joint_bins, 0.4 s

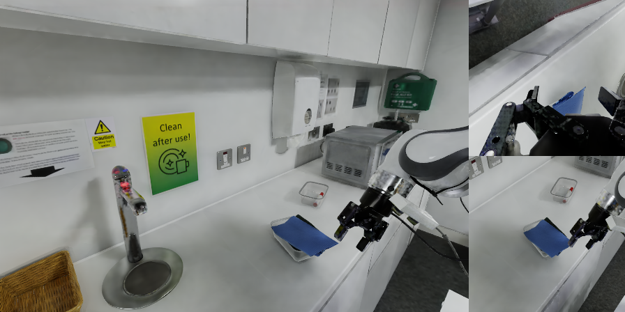R joints 9 -42 -8 -165 34 131 5, 350 105 124, 18 50 -85, 36 77 53, 87. Camera 144 650 537, 75 -59 -31, -62 -79 0

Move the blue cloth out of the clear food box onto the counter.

123 131 110 121 165 135 129 255
